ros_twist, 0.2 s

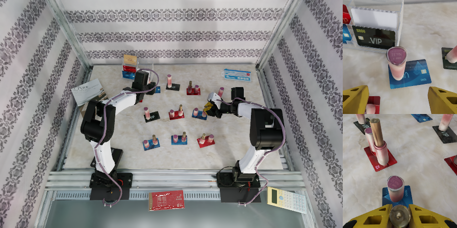R 360 -173 79, 30 81 -50, 94 -34 0, 14. L 499 153 108, 76 -8 -65, -10 -100 0, 57. Camera -174 0 957, 50 1 -87, 0 -100 -2

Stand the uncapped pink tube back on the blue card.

right_twist: {linear: {x: 0.000, y: -0.001, z: 0.004}, angular: {x: 0.00, y: 0.00, z: -0.03}}
right_gripper: {position: 0.052}
left_twist: {linear: {x: 0.037, y: -0.006, z: -0.013}, angular: {x: -0.01, y: -0.03, z: -0.04}}
left_gripper: {position: 0.058}
